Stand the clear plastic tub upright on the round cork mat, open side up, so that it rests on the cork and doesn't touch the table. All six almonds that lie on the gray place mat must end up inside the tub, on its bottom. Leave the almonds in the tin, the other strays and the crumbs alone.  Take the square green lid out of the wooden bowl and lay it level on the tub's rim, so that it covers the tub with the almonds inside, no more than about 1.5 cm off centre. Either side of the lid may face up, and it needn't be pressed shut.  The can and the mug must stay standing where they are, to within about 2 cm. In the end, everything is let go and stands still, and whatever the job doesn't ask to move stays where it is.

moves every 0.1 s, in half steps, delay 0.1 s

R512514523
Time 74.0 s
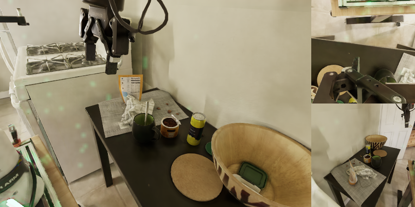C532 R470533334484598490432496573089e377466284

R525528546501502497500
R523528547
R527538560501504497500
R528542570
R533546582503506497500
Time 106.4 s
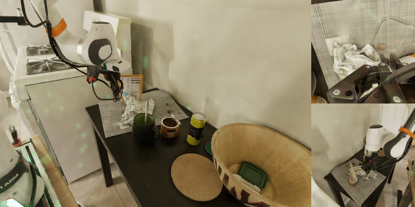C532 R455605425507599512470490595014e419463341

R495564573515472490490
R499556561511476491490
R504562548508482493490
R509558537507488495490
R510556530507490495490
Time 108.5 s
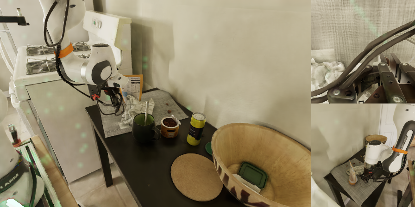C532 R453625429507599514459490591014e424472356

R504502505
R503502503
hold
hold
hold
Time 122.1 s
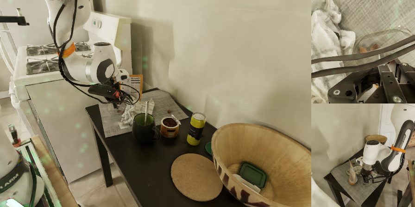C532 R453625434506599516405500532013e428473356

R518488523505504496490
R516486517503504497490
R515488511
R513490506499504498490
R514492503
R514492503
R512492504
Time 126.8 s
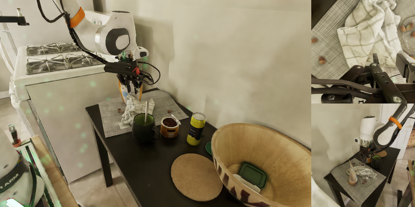C532 R479595426508599512406504533035e425463337

R578532529500494506507
R582538532500494506507
R592542536502494506505
R576538532502494506500
R578542533502494506500
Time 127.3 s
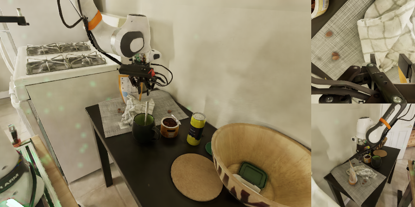C532 R493598427507599511405504531042e432467342

R581542536502494506500
R591544539502494506500
R574540535502496506500
R579546535503496507500
R581548536503494507500
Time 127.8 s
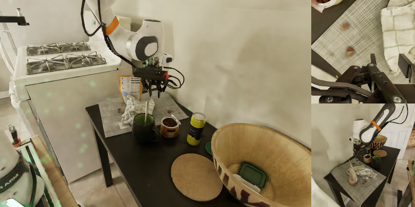C532 R505602429507599510405504530041e439472346

R591552539503494507500
R574546535504494505500
R572562534504494505500
R567574533505494507500
R569582532503494507500
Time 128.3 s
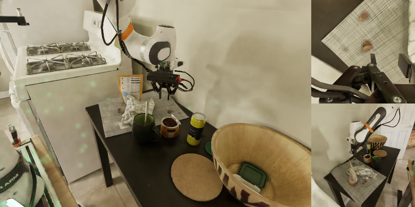C532 R519607432506599510404503529041e448481351

R557572529505496507500
R540574525504496505500
R522574521504496505500
R513570521504496505500
R510566520506496504500
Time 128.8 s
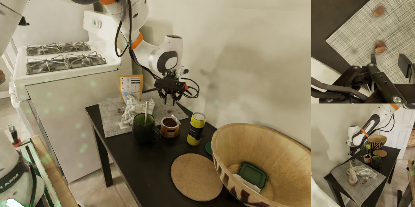C532 R525617434505600509404502528041e454489355

R510558520507498501500
R510552520507498501500
R509548518507498501500
R509546518509498501500
R512546519509498501500
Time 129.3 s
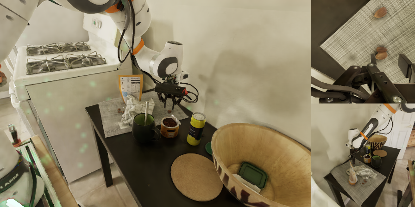C532 R525622434504600508404501528041e455492357

R511546517509498501500
R511542517509498501500
R511536517509498501500
R509530518509498501500
R509528516509498501500
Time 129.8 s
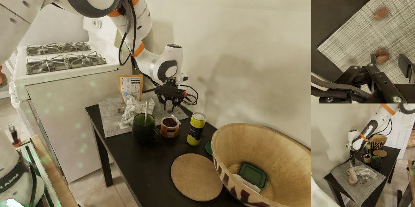C532 R525625434504600508404501528041e456494357

R509526516509498501500
R509526516507498501500
R507524512506498500500
R506518509
R504510505
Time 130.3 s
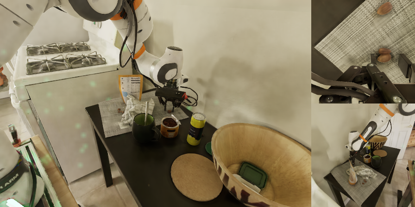C532 R526628436504599511404501527041e457496358

hold
hold
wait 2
R496498500
hold
hold
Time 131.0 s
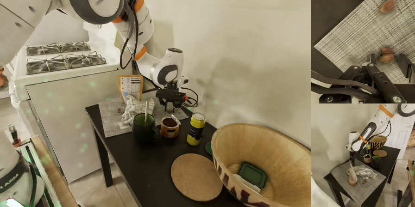C532 R527628436504599512404501527041e458497358

hold
hold
hold
R499498498498500501460
R499498498498500501460
R499498498498500501462
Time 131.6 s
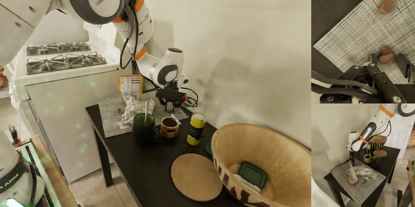C532 R526628437504599512404500527029e458497358

R499500496498500501471
R500502494498500501480
R500502494498500501480
R498502494498500501480
R498502494
R498502494
R498502494
R498502494
R499502496
R499502496
R499502496
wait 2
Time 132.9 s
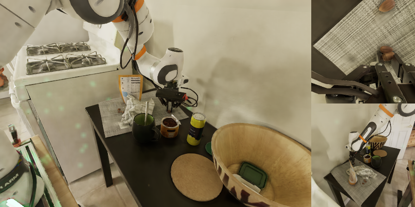C532 R526628436504599512404500527020e458497358

hold
R499500498500500500521
R499500498500500500521
R499500498500500500521
R500500500500500500514
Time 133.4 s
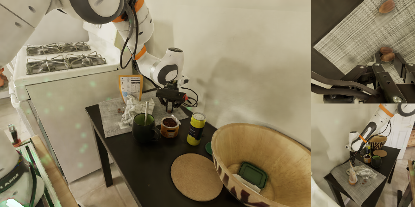C532 R526628436503599511404500527036e458496358

R501498502502484499505
R501496504502470499500
R499496503502458499500
R500496504502454499500
R500498504502450499500
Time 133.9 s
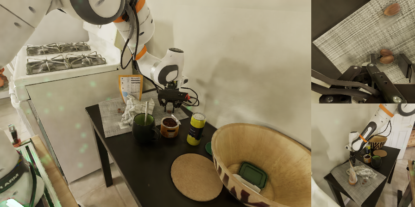C532 R526629435502599511401500514041e459496357

R500500506502450499500
R502500510503464501500
R505500513503480501500
R506500515504490500500
R507500517504494499500
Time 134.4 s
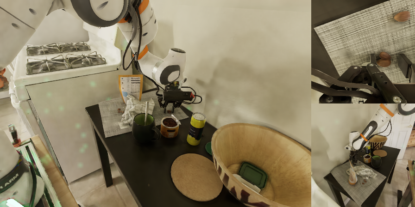C532 R525628433498599510400499491041e461496355

R507500517
R507500517
R509500516
R510500513
R507500508
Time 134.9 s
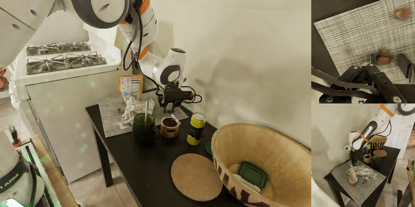C532 R525628435498599511401500489041e461497355

R506500504
hold
hold
hold
hold
R500500500500500500460
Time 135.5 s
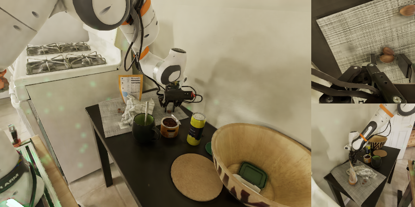C532 R526628436499599512401500489041e462498355

R500500500500500500460
R500500500500500500462
R499500498500500500471
R499500496500500500480
R499500496500500500480
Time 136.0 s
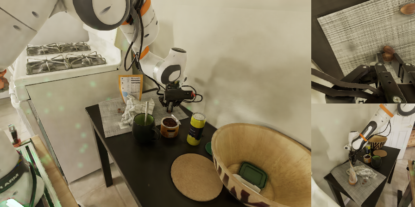C532 R526628436499599512401500489021e462498355

R499500496500500500480
R499500496
R499500496
R499500496
R499500496
R499500496
R497500497
R497500497
R497500497
R497500497
R497500497
R497500497
R497500497
R497500497
R497500497
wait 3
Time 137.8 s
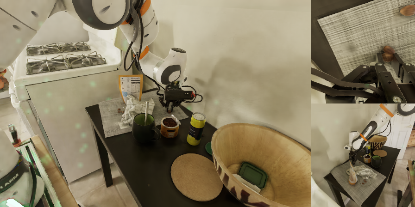C532 R526628435499599512401500489021e461496354

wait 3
R498470501
R498442501
R475410497500506500490
R451382496500514500490
R425386490501518502490
R408400485501522502490
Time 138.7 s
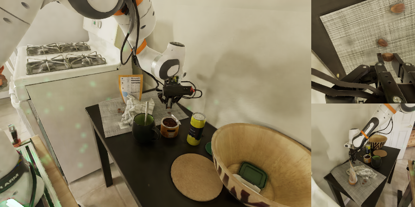C532 R522618435500599513400502491021e457490352

R400418482501522502490
R426442489501518502490
R428450492502518499490
R429450496504520499490
R419448498506522498490
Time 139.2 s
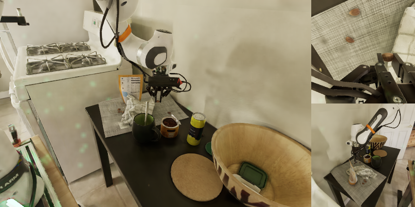C532 R506610431500599511400500498021e447478347

R439452503506520498490
R434448503506520498490
R431446504506520498490
R422444504506522498490
R438450508506518498490
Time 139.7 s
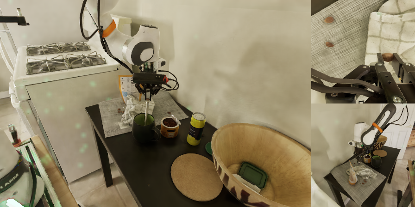C532 R492605429501599511400500507021e439471344

R435450509507520497490
R430452509507520497490
R417454508507522497490
R435458511507518497490
R432466514507518497490
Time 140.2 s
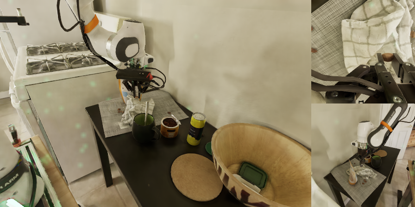C532 R480602427502599511401501514021e431466341

R431476515507520497490
R419484518507522497490
R439482520507518497490
R442492528509518494490
R445502535510518494490
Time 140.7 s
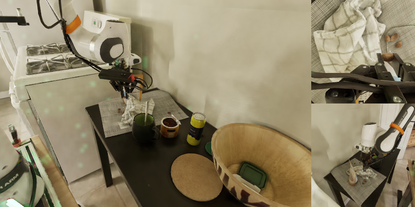C532 R464603427503599513403500523021e425464340

R443510540512520493490
R449532540513518495490
R461550542513516495490
R477560539512514497490
R492564533510510498490
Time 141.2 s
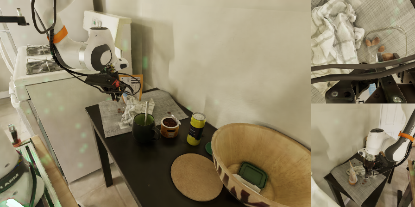C532 R452611428507598517405501530021e424465343

R506558530508508499490
R511548528506506498490
R514536529506506498490
R515526531505506496490
R514514529503506497490
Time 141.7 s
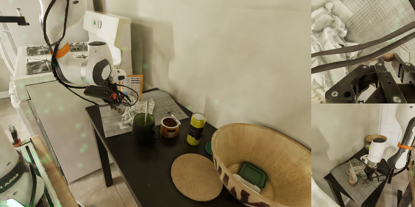C532 R451623427506598518405500532021e427470351

R512506525499504498490
R512500523497504499490
R513498521497504497490
R513498516495504498490
R514498514493504499490
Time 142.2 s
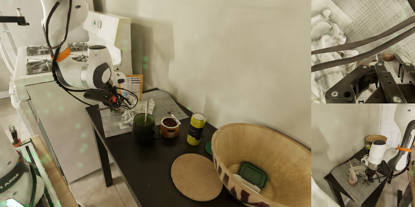C532 R451625425506598517405500532021e428471353

R514496518495506498490
R515492522497506497490
R517490526499504496490
R515490526
R515490526
R515490526
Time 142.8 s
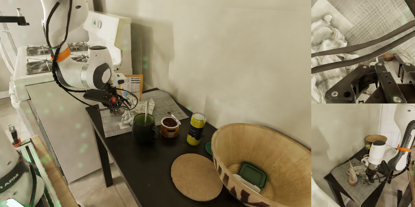C532 R451626424506599515405501532021e428471353

R514490524
R510494520
R505498513
R502502506
hold
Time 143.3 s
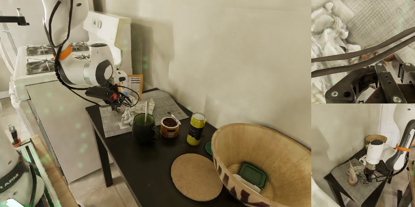C532 R452624428508599515406502534021e427471354

R499504498
hold
hold
hold
hold
R500498500500500500514
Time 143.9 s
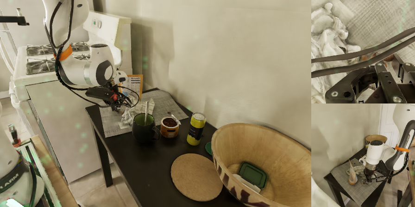C532 R452625427507599514406502534021e427472354

R500498500500500500508
R500498500500500500508
hold
R500466500
R500436500
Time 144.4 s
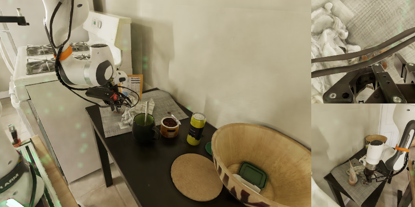C532 R452625428508599514406502534028e426471352

R507406495501514502500
R513386488500526504500
R527388476500540506500
R538400465499548507500
R549418461499552509500
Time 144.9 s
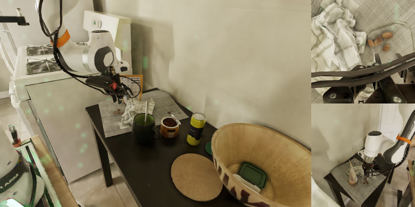C532 R457610428509599513411502545028e423465345

R559434459499556509500
R569450463499556509500
R576458469499558509500
R581472480499558509507
R584482490500558511507
